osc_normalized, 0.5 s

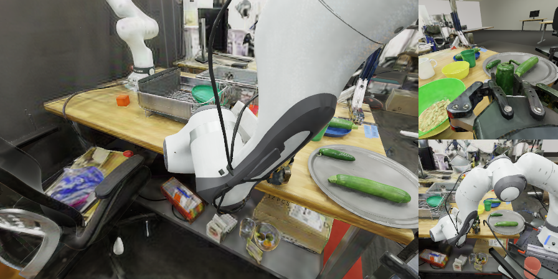R 497 109 113, -9 -98 -19, -99 11 -11, 36. Camera 186 519 444, 74 -39 -55, -45 -89 2

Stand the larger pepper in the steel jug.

[-0.001, -0.001, 0.000, 0.009, -0.006, -0.003, -0.24]
